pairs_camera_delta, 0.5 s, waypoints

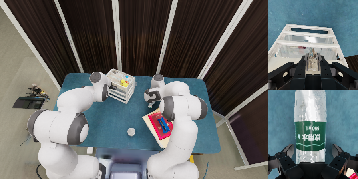R 176 63 1379, 2 45 89, 94 29 -17, 81. L -179 -18 1214, 13 16 98, -93 -31 18, 18. Camera 1229, 2 -54 -84

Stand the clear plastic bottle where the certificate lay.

R: position x=-2 y=-5 z=+11 rotation rx=+1.4 ry=+0.7 rz=+0.9 grip=-66 | L: position x=+3 y=-2 z=+9 rotation rx=+0.1 ry=-0.1 rz=-0.1 grip=-18
